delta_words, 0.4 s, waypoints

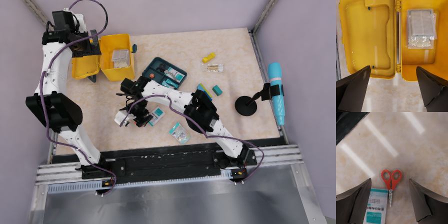R -159 793 236, -38 77 -52, -79 2 61, 72. L -375 648 529, -7 78 62, 99 0 12, 84. Camera 840, -1 94 34, 100 2 0

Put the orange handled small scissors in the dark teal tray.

R left 1 down 32 cw 3 close 1 L right 0 tipaway 0 close 1
